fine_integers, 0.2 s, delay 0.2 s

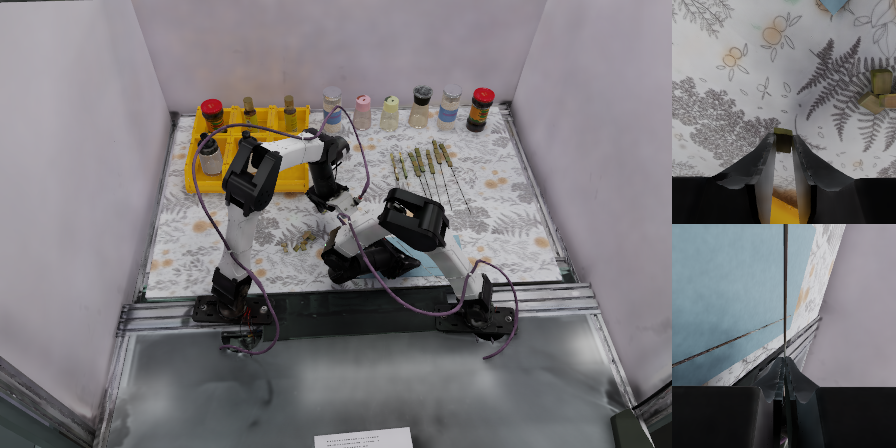R 139 -155 46, 53 -73 -43, 27 -34 90, 1. L 304 91 46, -16 -19 -97, -73 69 -2, 13. Camera -593 17 1155, 61 3 -79, 4 -100 0
13895,-15459,4626,19329,6438,3866,108,30429,9100,4616,11500,-26775,1710,1327

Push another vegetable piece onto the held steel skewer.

13905,-15449,4617,19333,6431,3870,0,32254,134,6037,11272,-26586,1539,1188
